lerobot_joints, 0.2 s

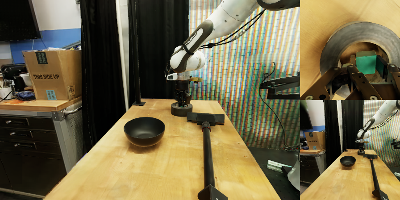R joints -9 19 -28 -117 12 131 -86, 471 -338 36, -2 1 -100, -67 74 2, 33. Camera 403 530 360, 28 -91 -30, -96 -28 -4
{"j1.pos": -8.8, "j2.pos": 19.5, "j3.pos": -28.0, "j4.pos": -117.2, "j5.pos": 12.4, "j6.pos": 130.7, "j7.pos": -86.1, "grip.pos": 41}

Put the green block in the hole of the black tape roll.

{"j1.pos": -9.5, "j2.pos": 20.2, "j3.pos": -27.4, "j4.pos": -117.7, "j5.pos": 13.2, "j6.pos": 133.1, "j7.pos": -86.9, "grip.pos": 0}
